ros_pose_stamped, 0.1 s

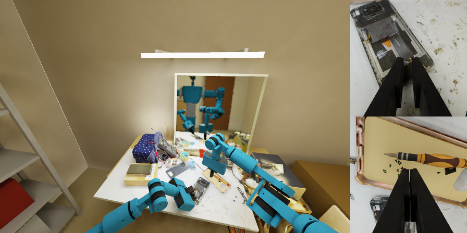R 588 -244 31, 1 0 -100, -62 -78 0, 1. L 450 -100 24, 25 -63 -74, -93 -37 0, 10. Base. Camera 51 -2 724, 90 0 -44, 0 -100 0
right_pose: {position: {x: 0.5881, y: -0.2442, z: 0.0311}, orientation: {x: -0.944, y: 0.331, z: -0.003, w: 0.001}}
right_gripper: {position: 0.0010}
left_pose: {position: {x: 0.4505, y: -0.1005, z: 0.0243}, orientation: {x: 0.770, y: -0.525, z: 0.301, w: 0.203}}
left_gripper: {position: 0.0098}
base: {forward: 0.0000, left: 0.0000, turn_left: 0.000}

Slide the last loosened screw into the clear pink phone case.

right_pose: {position: {x: 0.5870, y: -0.2428, z: 0.0300}, orientation: {x: -0.944, y: 0.329, z: -0.002, w: 0.001}}
right_gripper: {position: 0.0000}
left_pose: {position: {x: 0.4495, y: -0.0996, z: 0.0224}, orientation: {x: 0.773, y: -0.524, z: 0.294, w: 0.201}}
left_gripper: {position: 0.0095}
